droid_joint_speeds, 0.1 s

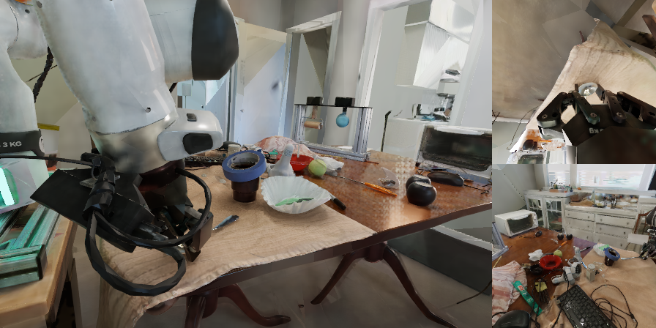R joints -22 18 -32 -144 60 143 -139, 278 -315 20, 29 25 -92, -54 84 5, 45. Camera 197 -658 236, 46 86 -23, 89 -46 6

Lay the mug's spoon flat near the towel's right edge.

[-0.01, 0.05, 0.02, 0.03, 0.03, 0.03, -0.03, 0.88]
